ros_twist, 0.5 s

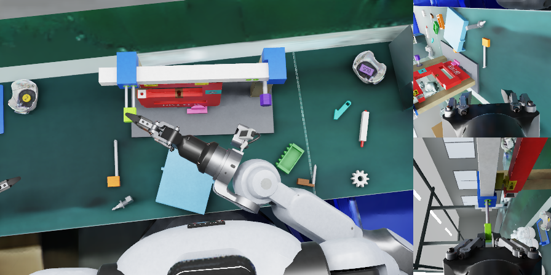R 344 130 305, 56 83 0, -1 0 -100, 12. L 252 427 179, 41 -71 -56, 0 62 -79, 56. Camera 120 -3 1273, 17 -2 -99, -11 -99 0

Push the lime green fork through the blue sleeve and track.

right_twist: {linear: {x: 0.018, y: -0.001, z: -0.002}, angular: {x: 0.00, y: 0.00, z: 0.00}}
right_gripper: {position: 0.000}
left_twist: {linear: {x: 0.000, y: 0.000, z: 0.000}, angular: {x: 0.00, y: 0.00, z: 0.00}}
left_gripper: {position: 0.057}
